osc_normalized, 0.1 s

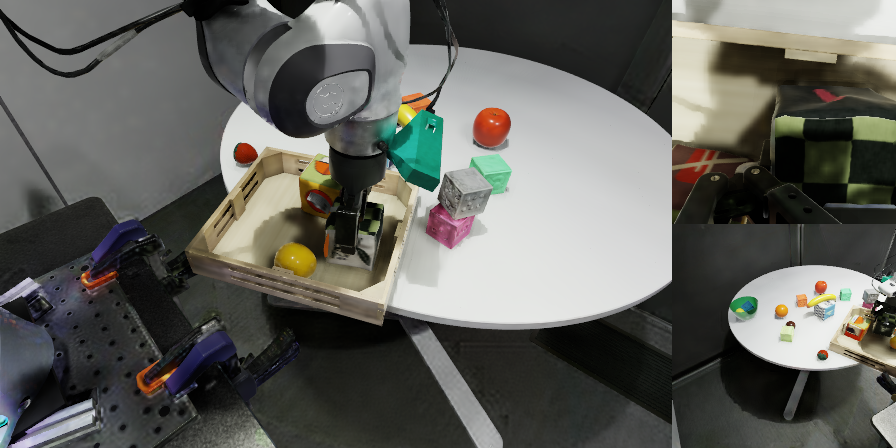R 464 -73 51, 0 0 -100, -81 -59 0, 82. Camera 156 -381 498, 47 53 -70, 75 -66 0

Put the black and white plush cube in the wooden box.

[-0.001, 0.002, 0.010, 0.000, 0.000, 0.000, -1.00]
